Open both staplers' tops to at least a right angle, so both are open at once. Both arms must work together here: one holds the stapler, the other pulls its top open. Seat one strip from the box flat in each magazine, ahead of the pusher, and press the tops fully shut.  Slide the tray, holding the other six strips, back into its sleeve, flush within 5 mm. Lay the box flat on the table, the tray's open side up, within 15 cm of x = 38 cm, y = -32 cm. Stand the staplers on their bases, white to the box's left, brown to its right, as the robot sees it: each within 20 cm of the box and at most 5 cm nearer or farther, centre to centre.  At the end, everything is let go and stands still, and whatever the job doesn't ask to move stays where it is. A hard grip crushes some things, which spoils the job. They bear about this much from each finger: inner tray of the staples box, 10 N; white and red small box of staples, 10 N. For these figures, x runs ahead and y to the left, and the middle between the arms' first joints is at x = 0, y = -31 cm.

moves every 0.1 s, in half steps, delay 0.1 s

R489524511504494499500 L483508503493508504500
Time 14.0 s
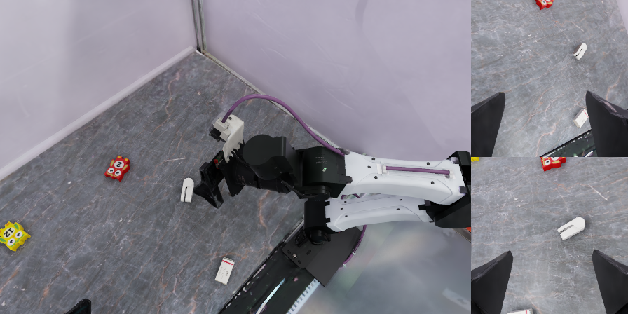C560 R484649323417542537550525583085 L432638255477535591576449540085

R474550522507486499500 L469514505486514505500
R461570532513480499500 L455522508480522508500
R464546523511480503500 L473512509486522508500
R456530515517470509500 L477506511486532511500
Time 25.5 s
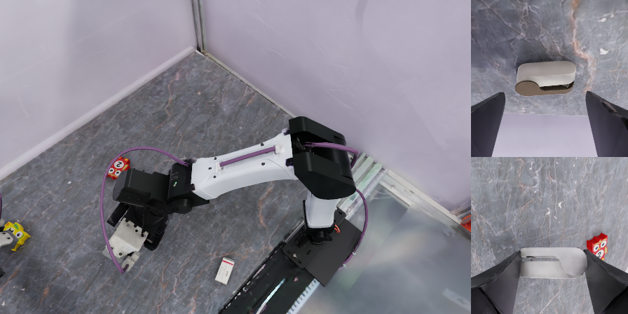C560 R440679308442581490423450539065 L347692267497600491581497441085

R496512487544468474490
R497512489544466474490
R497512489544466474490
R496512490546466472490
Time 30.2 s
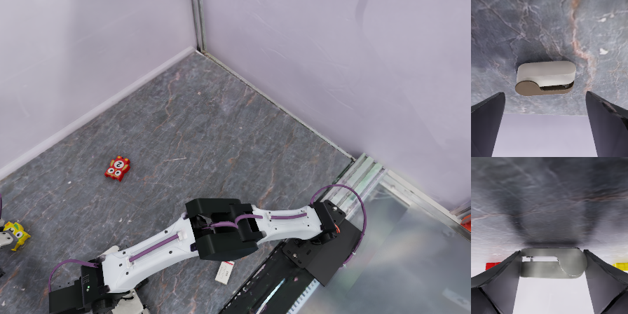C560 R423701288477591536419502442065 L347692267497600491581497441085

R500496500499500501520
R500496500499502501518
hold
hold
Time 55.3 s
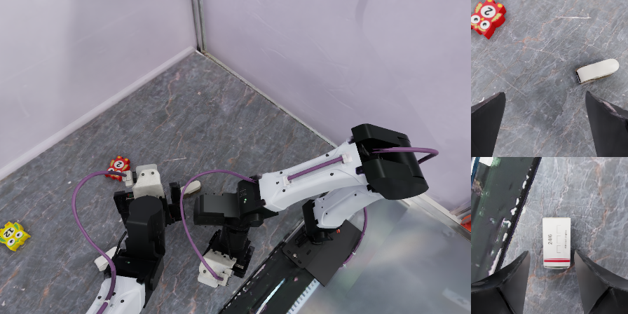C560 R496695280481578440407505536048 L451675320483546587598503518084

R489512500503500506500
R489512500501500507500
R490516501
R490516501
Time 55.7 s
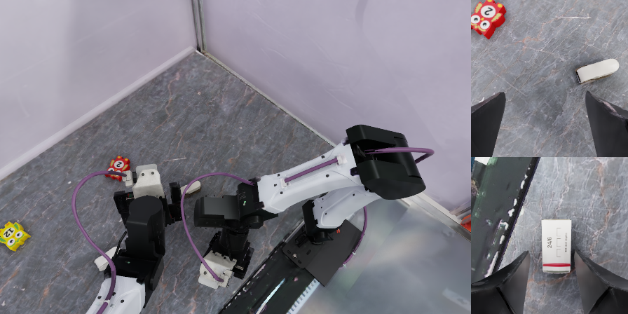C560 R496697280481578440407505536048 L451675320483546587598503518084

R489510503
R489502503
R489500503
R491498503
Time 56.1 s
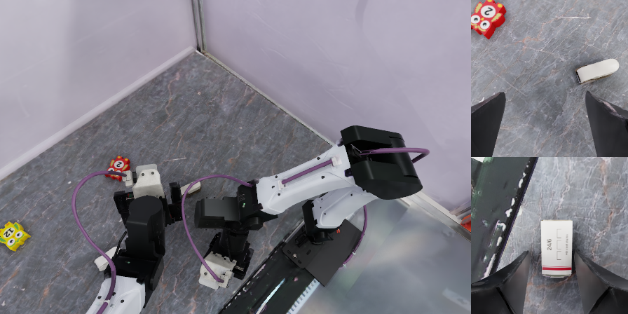C560 R496699280481578440407504536048 L451675320483546587598503518084

R491498503
R493500501
R493500501
R494500503
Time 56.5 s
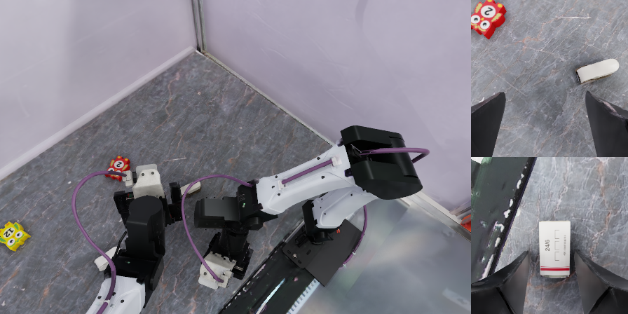C560 R495698279480577440407503536048 L451675320483546587598503518084

hold
hold
hold
R500500503503500500495
R500500503503500500495
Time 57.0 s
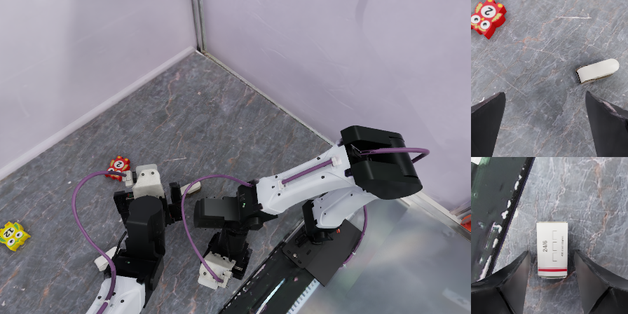C560 R495698279479577440407503536047 L451675320482546587598503518084

R500500503503500500495
R501500501501500499495
R500500500500500500495
R500500500500500500495
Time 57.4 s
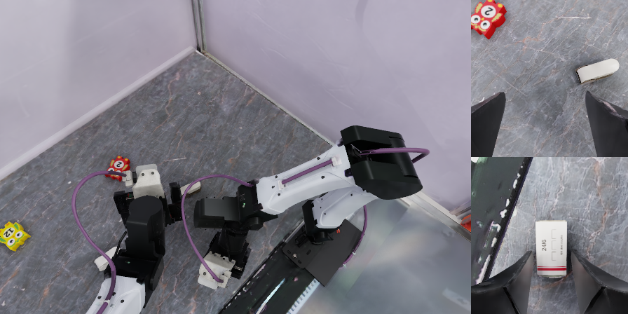C560 R495699280479578441407502536040 L451675320482546587598503518084

R501500499500500500495
R501500499500500500495
R501500499500500500495
R500500500500500500495
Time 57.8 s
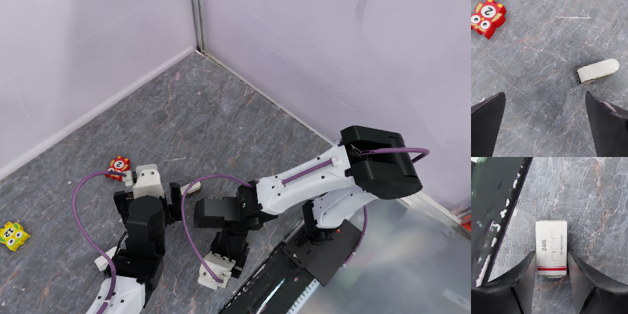C560 R495699280479578441407502536034 L451675320482546587598503518084

R500500500500500500495
hold
hold
hold
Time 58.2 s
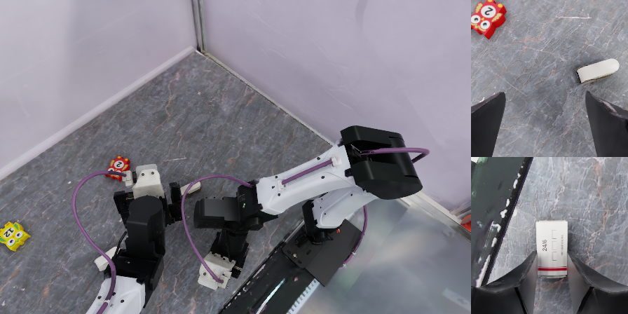C560 R495699280479578441407502536031 L451675320482546587598503518084

R500478500 L513498493499502484495
R501456501 L523496486498502469495
R504432518496504501500 L531496481495504457495
R499414537493506504500 L536492477495504452495
R504424538491506506500 L533486479498504458495
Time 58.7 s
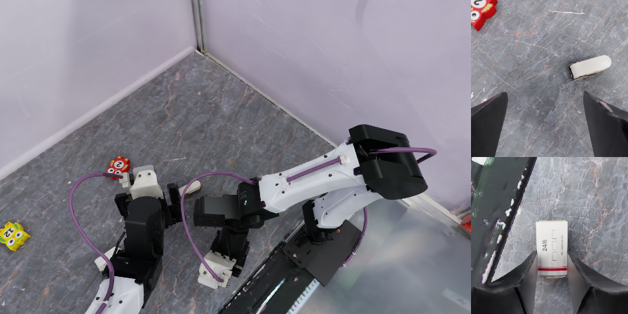C560 R495694281478578441407502537031 L453677319487549586598493519079

R512438553487506504500 L534486481499506459495
R522450554482504504500 L534488481498506460495
R520448567479506507500 L534490481496506459495
R513454543481500510500 L529488483498504469495
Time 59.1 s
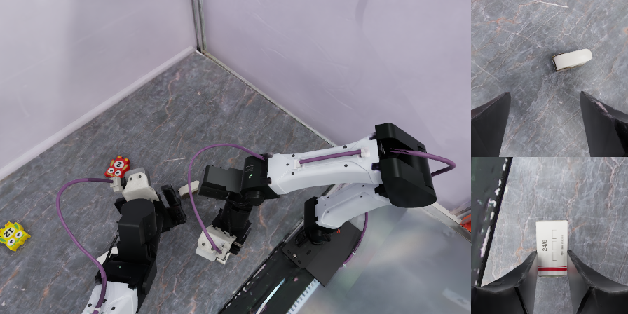C560 R495686292471576442411502546030 L457676317496551586595476518072

R511460540480498514500 L529486483499506467495
R512470544477498514500 L530486482498506466495
R512472564474504514500 L531486481498506463495
R506476550479502512500 L526484483499504470495
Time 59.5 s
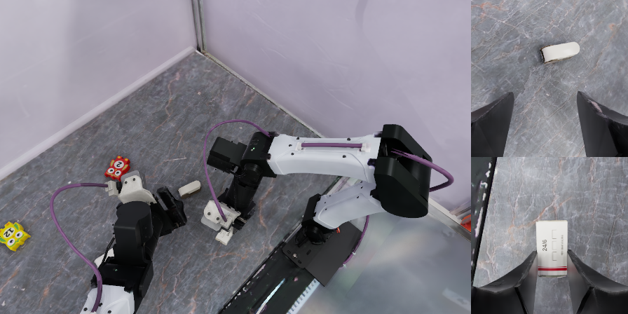C560 R496683302464571440415502552030 L460677315503552585591464518065

R506486541480498517500 L530484482499506467495
R506496541480498517500 L531484484499506465495
R506502550480500517500 L531484484499506462495
R501496538484502515500 L537482481501506455495
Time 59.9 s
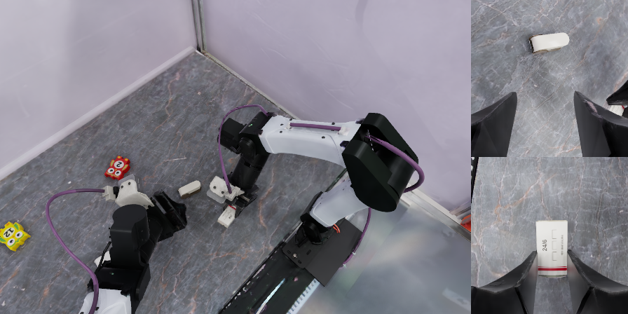C560 R497685313460566437417503556030 L463677313511553584586452519059

R496484510488496517500 L543480481502506448495
R493476490491494514500 L548476481504506443495
R492476486490496510500 L551472484504506441495
R493476487489498508500 L554470484505508439495
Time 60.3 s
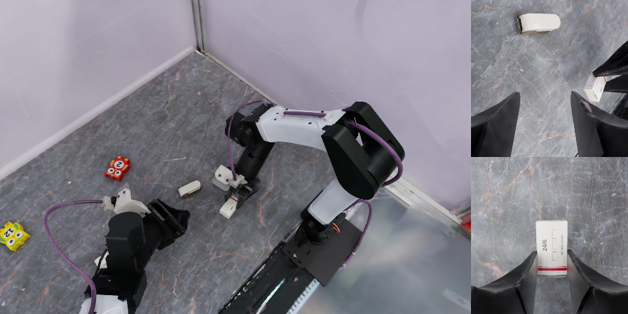C560 R498686318457564436418501557030 L467680309522553582574436521052

R493476487490498507500 L555470485507508438495
R495480489491498506500 L554472487507508438495
R497488491491500503500 L555474488505508439495
R500496494 L557482490504508438495
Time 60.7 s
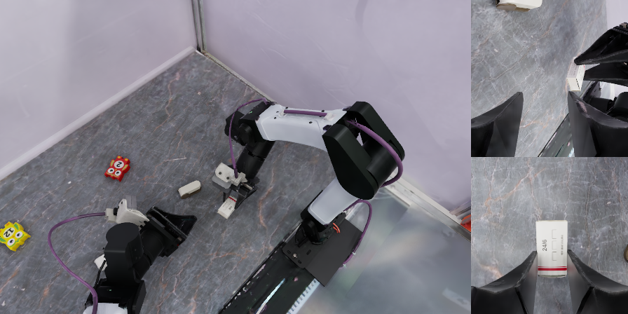C560 R497683316456561434417500556030 L473679306535545582555419522046

L558492488502508439495
L562496487501510441495
L562492490504510446495
L561482491506510455495
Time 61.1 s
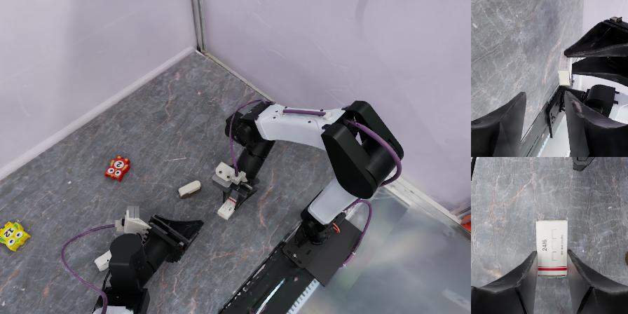C560 R497683315455559432417501556030 L479682304545537581532408524040

L550476494509510466495
L541474502507510476495
L534478509507508485495
L532488510506508489495
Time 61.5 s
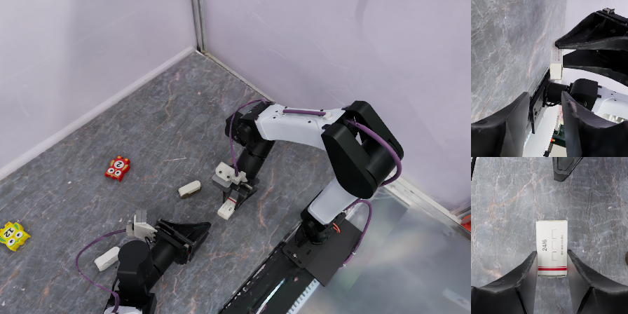C560 R497683315455559432417501556030 L484682304550529581518404523033

L532490513504508490495
L531488517506508492495
L529484522507506493495
L528482520507506493495
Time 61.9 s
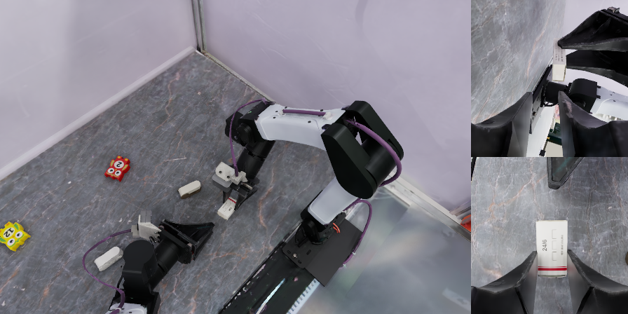C560 R497683315455559432417501556030 L487683304552528581515404524027

L524482516509506494495
L518482513507506496495
L514482512507504496495
L513482510506504497495
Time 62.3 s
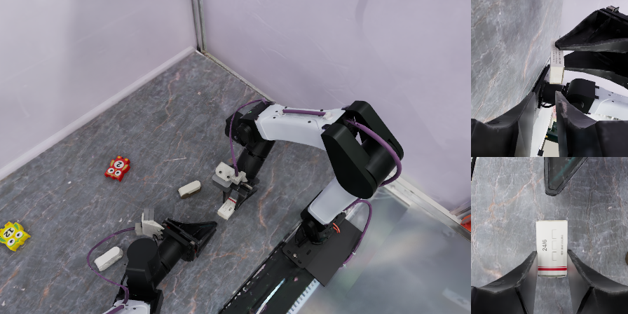C560 R497683315455559432417501556030 L488683305553527581514404523020

L514482509506504497495
L514484509506504497495
L513486507504504499495
L507492504504504499495
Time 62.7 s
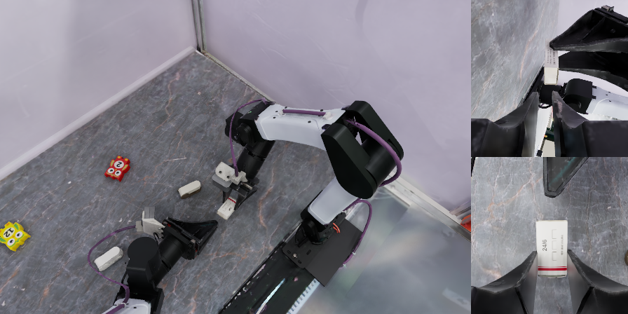C560 R497683316455559433417501556030 L489682306553525581513403521014

L503498500501502499495
L501502499500502500495
L503502497500502500495
L503500497500502500495
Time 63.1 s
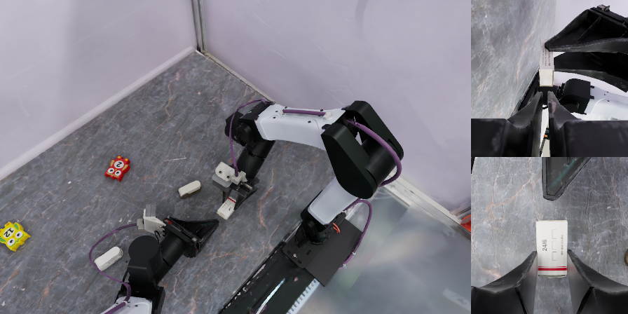C560 R497683316455559433417501556030 L490681307554524581513403520004

hold
hold
hold
hold
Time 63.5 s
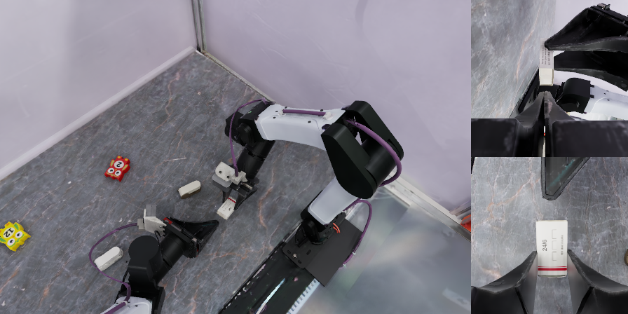C560 R497683316455559433417501556030 L490681307554524581513403520000

L499500499500500500508
L503500506
L505502511503500503500
L505502511
L507504513
L505504514
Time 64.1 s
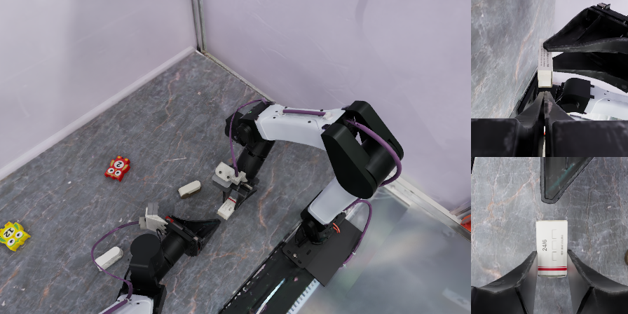C560 R497683316455559433417501556030 L491681308555524580513403520000

L505502517
L507504518
L503504514
L498504510
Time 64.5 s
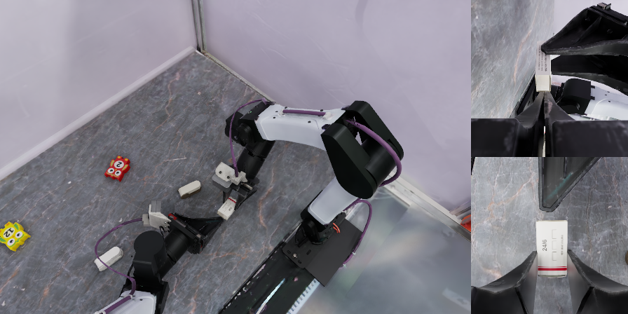C560 R497683316455559433417501556030 L493681309556523580513403519000

L496502507
L494502506
L494502506
L494502506
L494502506
L496502504
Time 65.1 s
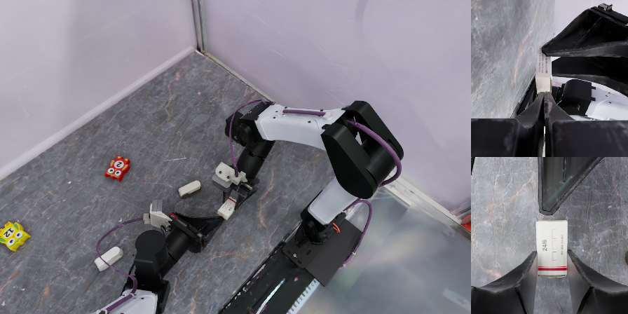C560 R497683316455559433417501556030 L493682309556523580513403519000

hold
hold
hold
hold
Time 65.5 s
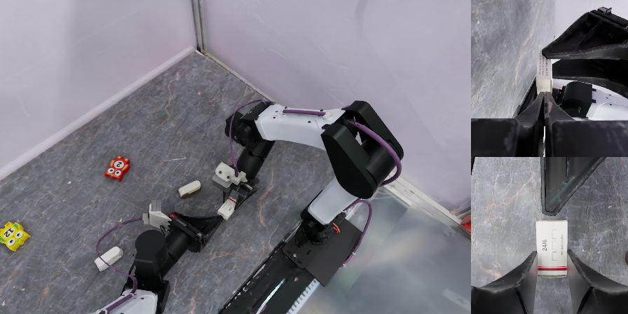C560 R497683316455559433417501556030 L492682310555523581514403519000

hold
L501502501
L503502503
L504504504
L504504504
L507504504
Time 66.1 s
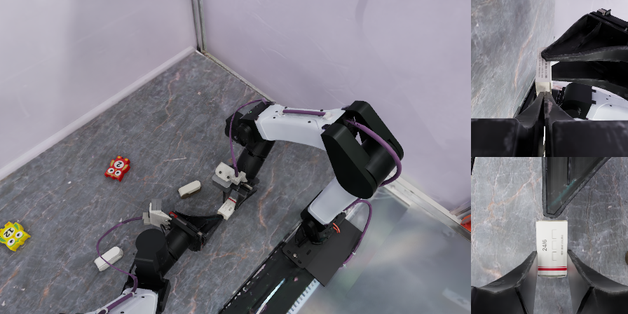C560 R497683316455559433417501556030 L492682311554523581514403519000

L508504506
L510504507
L510506507
L510506507
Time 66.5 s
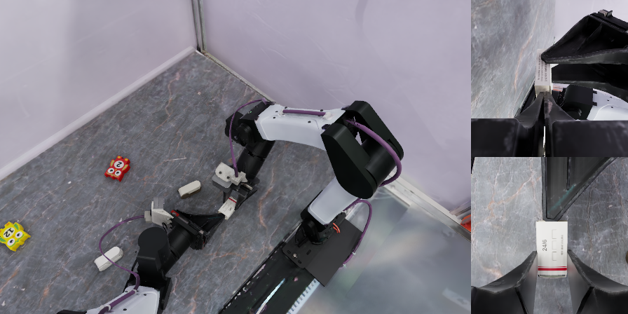C560 R497683316456559433417501556030 L493682312555523580514403518000

L511504509
L511504509
L511504509
L508504506
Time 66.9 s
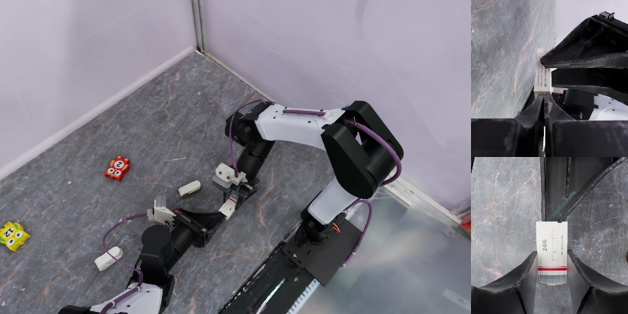C560 R497683316456560433417501556030 L495683313555523581515403518000

L506502503
L504500501
hold
hold
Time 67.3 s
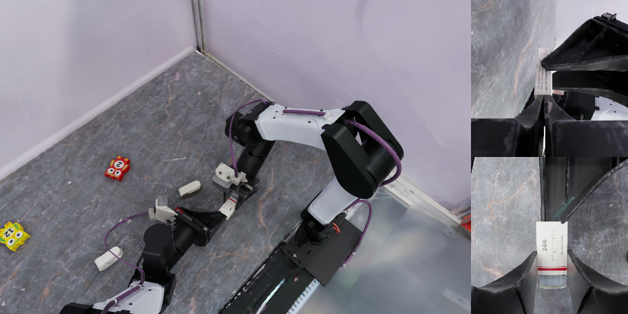C560 R497683316456560433417501556030 L495683314554523581515403518000

hold
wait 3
L504500501
L506502503
L506500503
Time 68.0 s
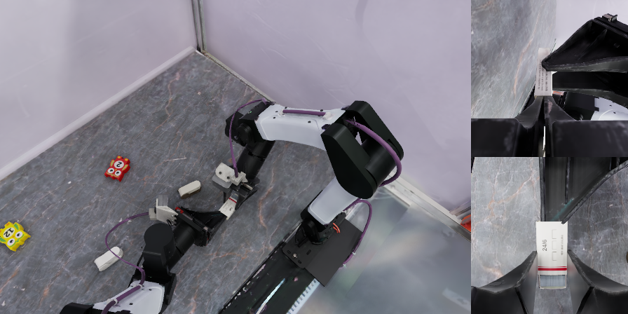C560 R497683316456560433417501556030 L495683314554524581514403519000

L504500501
hold
hold
hold
